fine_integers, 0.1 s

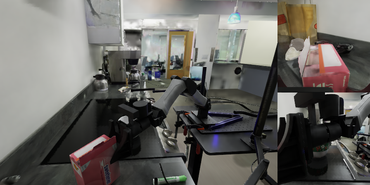R 577 417 94, 78 62 -10, 62 -78 -1, 61. Camera 500 814 441, -7 -95 -29, -100 8 0
57743,41672,9417,-19335,-6643,-17502,6136

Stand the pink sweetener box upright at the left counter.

58165,42408,10325,-19185,-6242,-18012,5078
